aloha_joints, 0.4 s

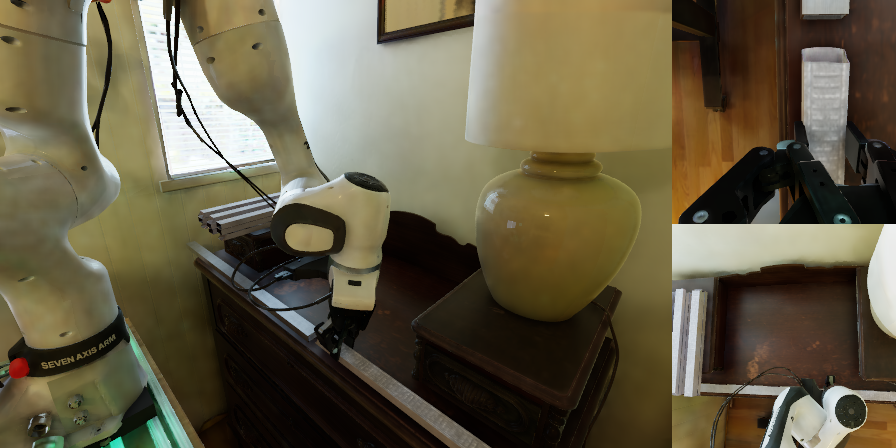R joints -43 15 12 -149 12 159 48, 359 -193 14, -1 16 -99, 100 0 -1, 32. Camera 5 -563 463, 64 69 -35, 73 -68 -1
[-0.745, 0.256, 0.208, -2.608, 0.211, 2.770, 0.840, 0.37]

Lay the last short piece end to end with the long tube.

[-0.719, 0.271, 0.222, -2.638, 0.217, 2.826, 0.869, 0.00]
